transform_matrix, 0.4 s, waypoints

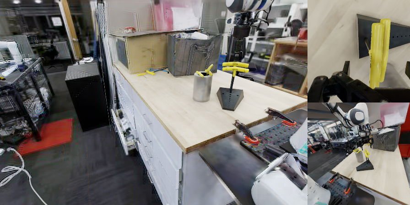R 479 -171 225, -3 0 -100, -62 78 2, 88. Camera -114 562 445, 82 -32 -48, -40 -92 -6
matrix: -0.785 -0.619 -0.025 0.479 -0.620 0.785 0.004 -0.171 0.017 0.019 -1.000 0.225; gripper: 0.088

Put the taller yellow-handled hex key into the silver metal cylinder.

matrix: -0.783 -0.622 -0.002 0.478 -0.622 0.783 -0.002 -0.169 0.003 0.000 -1.000 0.208; gripper: 0.084
